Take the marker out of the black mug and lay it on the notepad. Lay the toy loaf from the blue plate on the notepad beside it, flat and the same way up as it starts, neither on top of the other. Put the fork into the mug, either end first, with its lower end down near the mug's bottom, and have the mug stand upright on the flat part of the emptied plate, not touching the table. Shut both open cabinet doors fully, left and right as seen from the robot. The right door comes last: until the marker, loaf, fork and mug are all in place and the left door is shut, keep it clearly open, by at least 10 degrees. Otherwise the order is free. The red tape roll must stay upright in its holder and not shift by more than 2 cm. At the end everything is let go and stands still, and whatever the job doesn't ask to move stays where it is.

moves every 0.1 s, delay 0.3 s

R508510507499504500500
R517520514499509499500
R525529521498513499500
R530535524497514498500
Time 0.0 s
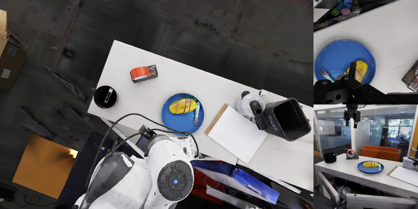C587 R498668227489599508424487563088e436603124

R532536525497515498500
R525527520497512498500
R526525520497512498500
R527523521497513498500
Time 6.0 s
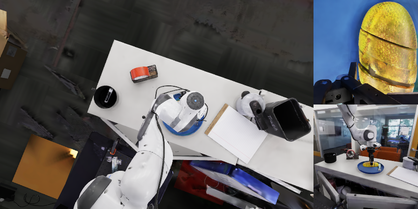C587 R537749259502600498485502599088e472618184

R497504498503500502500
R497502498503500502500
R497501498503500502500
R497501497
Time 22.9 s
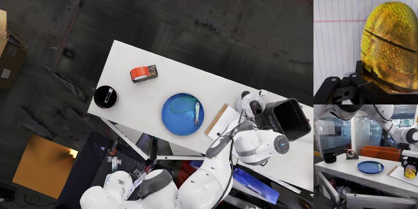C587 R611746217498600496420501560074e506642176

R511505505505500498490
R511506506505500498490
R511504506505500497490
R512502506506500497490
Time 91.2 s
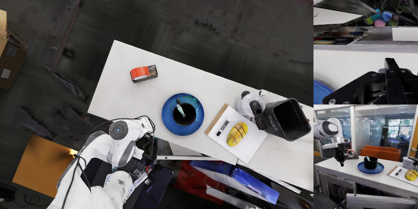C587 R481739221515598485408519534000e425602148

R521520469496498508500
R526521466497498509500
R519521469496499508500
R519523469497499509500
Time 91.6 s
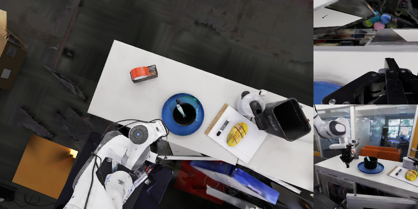C587 R493739217510598485407514535000e431602151

R519524469498498509500
R523524467498498510500
R515524470497498510500e539499502
R515525470498499510500
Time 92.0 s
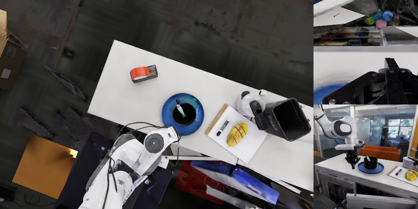C587 R505739212508599488407511536000e435601152

R515526470498498510500
R517527468499498511500
R509527472498498510500
R509528469498498510500
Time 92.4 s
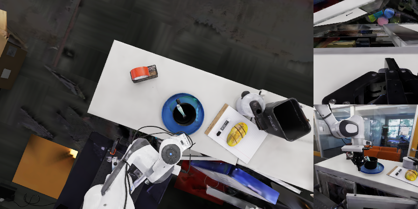C587 R517738206505600492407508536000e442601151

R509529467499498511500
R512529463500498512500
R506529469499499511500
R503530466500499512500
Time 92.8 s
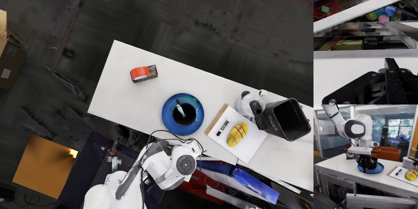C587 R527739200503600496407504536000e448601151

R501531465501499513500
R501531460502499514500
R496530466501499513500
R493534464501498514500
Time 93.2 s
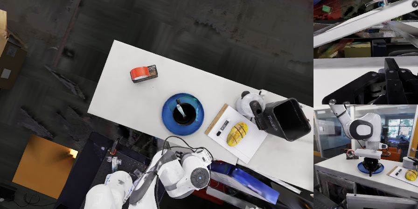C587 R537739191500600499407500536000e454601150

R490538464502498515500
R490541460503498516500
R485538467502498515500
R484547473500498514500
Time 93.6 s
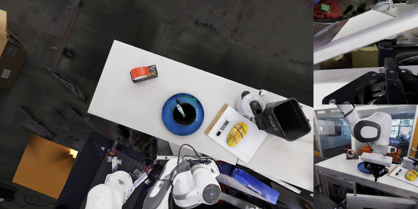C587 R545741181497600504407496536000e459602148

R482556480499498512500
R482565483499498512500
R481559487499498511500
R479564490499498510500
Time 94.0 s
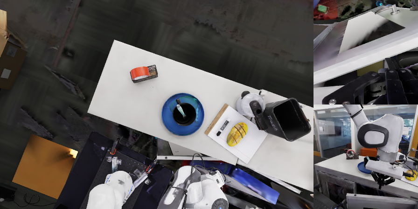C587 R549745171494600507407491536000e466604147

R478567494498498510500
R475559497498498509500
R473554502499498509500
R472548507500498508500
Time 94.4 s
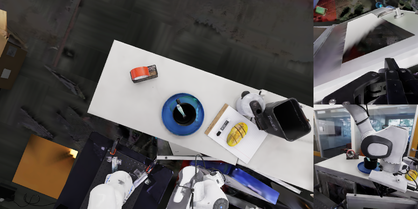C587 R552757167492599508407490536000e477608146

R471539512501498508500
R470534517502498508500
R469529520503497508500
R468527520503497507500
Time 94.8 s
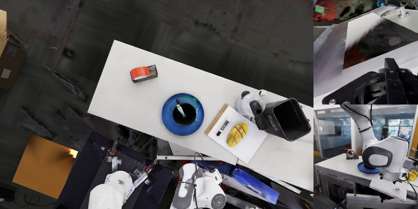C587 R553765169492599509407490536000e483611147

R470526522504498507500e514510508
R471527523504498507500
R473527526505498507500
R473528529504497506500
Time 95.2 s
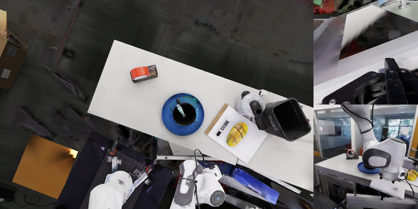C587 R554765174494599513407489535000e485612148

R472529522503497507500
R471529520502497507500
R471529517502498508500
R471529516503498508500
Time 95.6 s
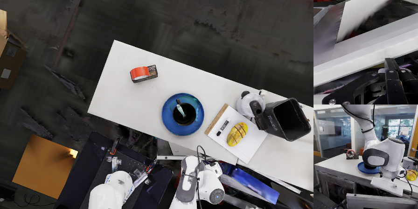C587 R556765182496598519407490535000e486613149

R470529512502498508500
R470529510501498508500
R470529509501497508500
R470529510501497508500
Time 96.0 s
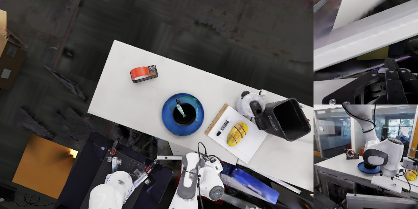C587 R557765188497597522407490534000e488614149

R469529510501497508500
R470528513502498507500
R470528514502498507500
R470528514501498507500
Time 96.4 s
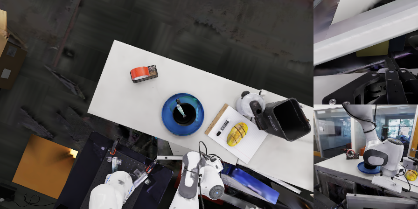C587 R558765189498597524406490534000e488614149

R470527515500497507500
R470527515500497508500
R469527515500497508500
R469527515500497508500
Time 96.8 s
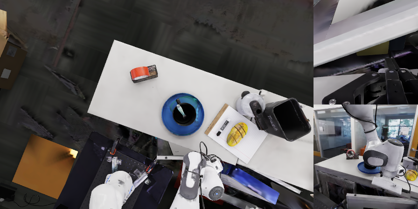C587 R558766189498597525407489534000e489615148

R469527515500497508500
R469527515500497508500
R469527515500497508500
R469527515500497508500
R469527515500497508500
R469527515500497508500
R469527515500497508500
R469527515500497508500
R500500500500500500500
hold
R497501501
R484508506500498504500
R475516509500498506500
R473518509500498507500
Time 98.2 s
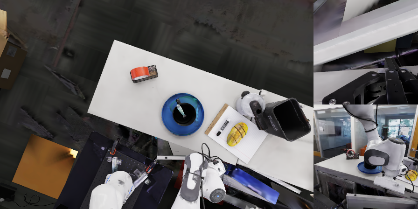C587 R563763187503597525407494535000e488614148

R475517509500498506500
R477516508500498506500
R482513506500498505500
R483513506500499505500e505504503
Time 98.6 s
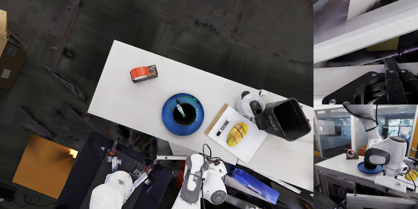C587 R563762187503597526407494535000e488614148

R483513506500499505500
R485511505499499504500
R487510504499499503500
R488509504499499503500
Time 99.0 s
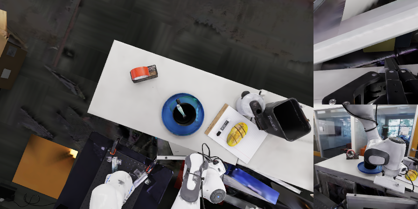C587 R561763188501597526407492535000e488614148

R490508503
R494506502
R498503501
hold
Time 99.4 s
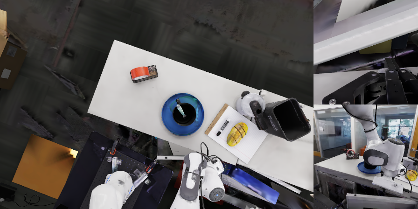C587 R559765189499597525406491534000e488614148

hold
hold
R500498496
R499496493
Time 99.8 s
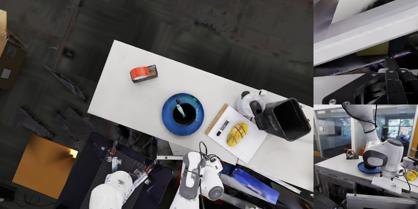C587 R558766189498597525406490533000e489615148

R497494489
R496492486
R494485479498501502500
R492478473495500503500
R489474464492500505500
R487472458490500505500
R481477455489500506500
R476483452488500506500
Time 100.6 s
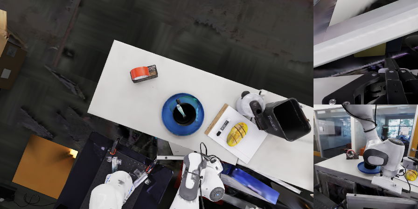C587 R556764187495597524406487533000e487614148

R473494452488500507500
R473502453488500507500
R479513462491501504500
R485519471494501502500
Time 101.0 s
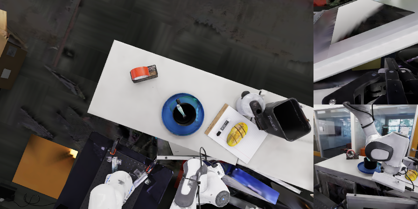C587 R553759178488598515407484533000e482610148

R490519479497501501500
R496520484
R499520486
R501518487
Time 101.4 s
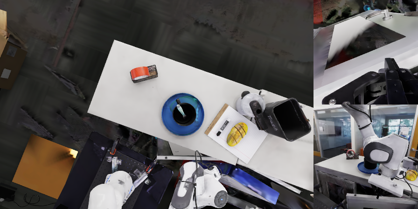C587 R547762171482598508408481534000e481610147

R502514487
R503512487498500498500
R503511487498500498500
R504511487498500498500
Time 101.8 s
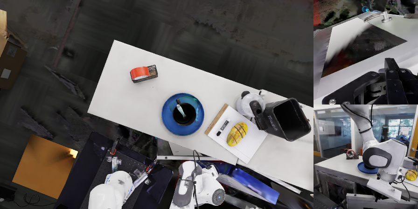C587 R545767171481598508408480535000e485612147

R504512488
R504511488
R505508488
R505505488
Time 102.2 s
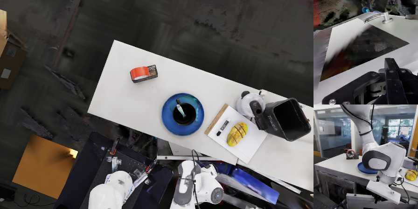C587 R545770170481598508408480535000e487613148

R506503488
R506502488
R506502488
R504502490
